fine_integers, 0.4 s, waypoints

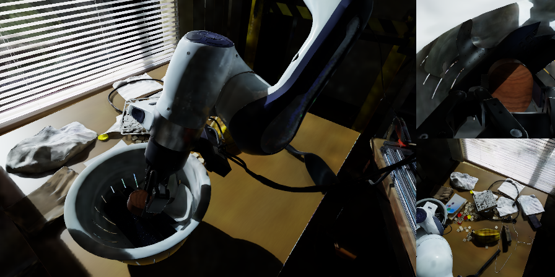R 667 192 104, 31 24 -92, -44 90 9, 52. Camera 479 465 545, 17 -74 -65, -97 -24 2
66653,19203,10409,-5985,27040,2428,5200

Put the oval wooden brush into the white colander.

66889,19995,10558,-5894,26782,2608,6962
